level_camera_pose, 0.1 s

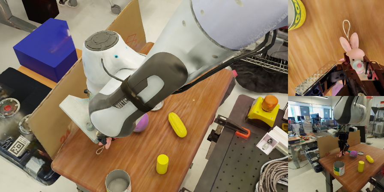R -93 744 462, -3 100 0, -70 -2 71, 25. Camera 797, 0 78 63, 100 0 0
R477686366497600500430498571025

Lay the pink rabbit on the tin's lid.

R480685365500600500429500570000
